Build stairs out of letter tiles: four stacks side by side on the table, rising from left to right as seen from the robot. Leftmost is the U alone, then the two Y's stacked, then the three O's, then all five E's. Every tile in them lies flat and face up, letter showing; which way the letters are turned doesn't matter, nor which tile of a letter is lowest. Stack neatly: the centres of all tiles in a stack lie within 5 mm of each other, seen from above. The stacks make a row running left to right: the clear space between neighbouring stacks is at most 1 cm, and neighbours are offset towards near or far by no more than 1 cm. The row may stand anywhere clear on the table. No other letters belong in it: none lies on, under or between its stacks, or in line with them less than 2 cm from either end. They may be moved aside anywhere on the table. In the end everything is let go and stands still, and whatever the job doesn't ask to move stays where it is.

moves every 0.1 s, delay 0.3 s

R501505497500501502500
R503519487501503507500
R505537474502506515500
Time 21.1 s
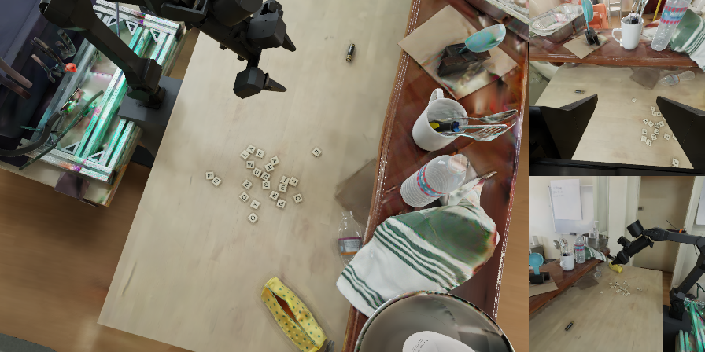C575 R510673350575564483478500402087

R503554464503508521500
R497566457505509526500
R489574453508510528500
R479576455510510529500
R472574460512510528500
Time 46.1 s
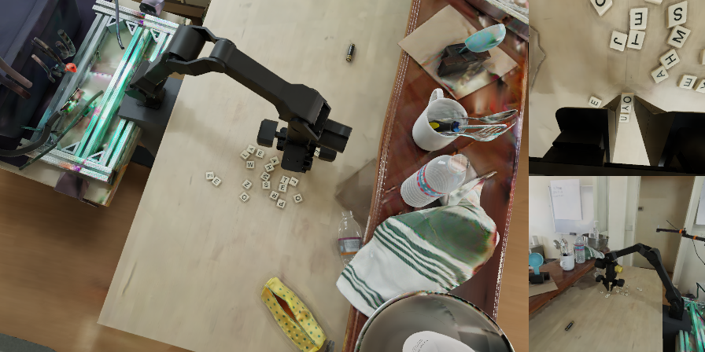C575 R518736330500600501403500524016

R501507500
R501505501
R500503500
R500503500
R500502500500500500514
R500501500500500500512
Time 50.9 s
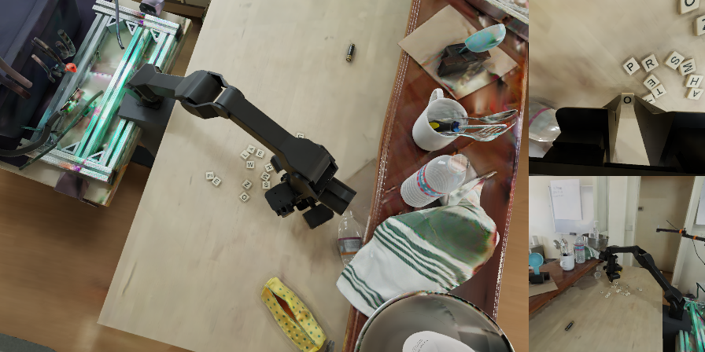C575 R518735300500600500451500587016

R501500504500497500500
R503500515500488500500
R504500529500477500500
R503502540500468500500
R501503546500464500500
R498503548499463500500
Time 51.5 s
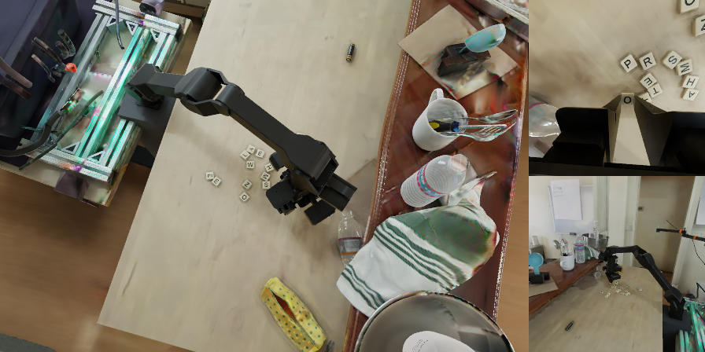C575 R519735306500600501438499579016

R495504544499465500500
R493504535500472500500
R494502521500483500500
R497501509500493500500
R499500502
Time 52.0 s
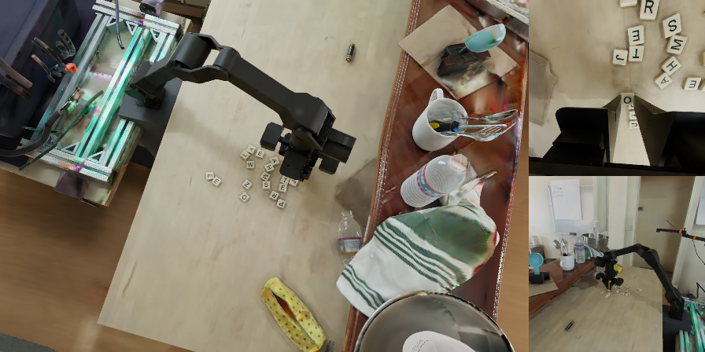C575 R519736328500600501404500529016

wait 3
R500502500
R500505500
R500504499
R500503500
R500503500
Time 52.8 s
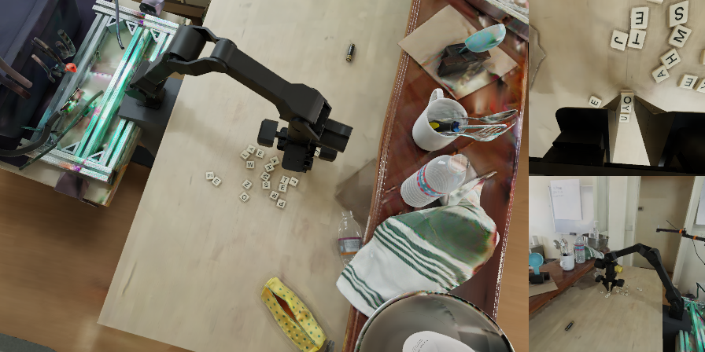C575 R518737330500600501403500524016

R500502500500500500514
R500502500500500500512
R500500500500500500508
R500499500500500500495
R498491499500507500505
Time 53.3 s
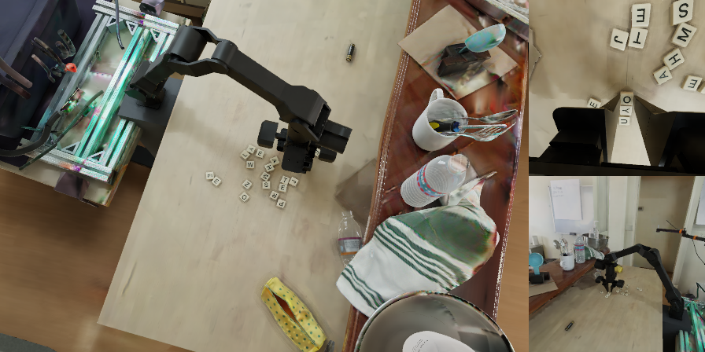C575 R518738330500600501403500524032

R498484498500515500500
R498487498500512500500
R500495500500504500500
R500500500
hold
